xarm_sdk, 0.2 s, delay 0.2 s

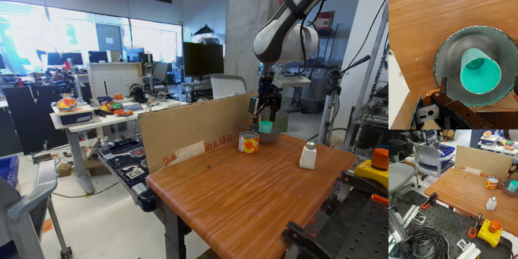R 664 -207 71, 3 -1 -100, 15 99 0, 83. Camera 248 418 295, 77 -54 -34, -58 -81 0
arm.set_servo_cartesian([663.9, -206.6, 71.2, -180.0, 1.6, 171.1])
arm.set_gripper_position(801)

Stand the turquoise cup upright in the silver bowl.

arm.set_servo_cartesian([654.3, -203.4, 132.2, -180.1, 0.1, 171.1])
arm.set_gripper_position(846)
